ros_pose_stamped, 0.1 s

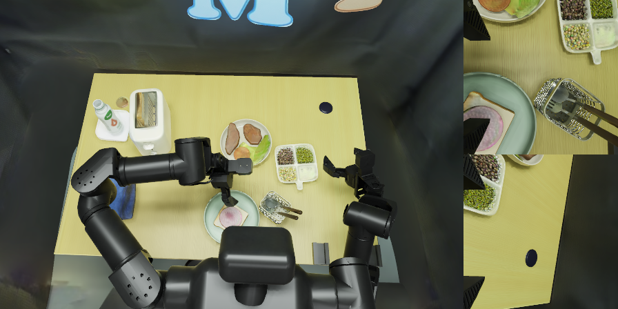R 481 -329 132, 78 24 -58, 29 -96 1, 108. L 341 38 107, -1 -32 -95, -100 5 0, 100. Camera 14 31 1256, 37 2 -93, 3 -100 -1
right_pose: {position: {x: 0.4811, y: -0.3285, z: 0.1323}, orientation: {x: -0.878, y: -0.134, z: -0.455, w: 0.066}}
right_gripper: {position: 0.1078}
left_pose: {position: {x: 0.3412, y: 0.0380, z: 0.1067}, orientation: {x: 0.681, y: -0.714, z: 0.112, w: 0.117}}
left_gripper: {position: 0.0996}

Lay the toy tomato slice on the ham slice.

left_pose: {position: {x: 0.4081, y: 0.0403, z: 0.1080}, orientation: {x: 0.592, y: -0.794, z: 0.084, w: 0.112}}
left_gripper: {position: 0.0999}
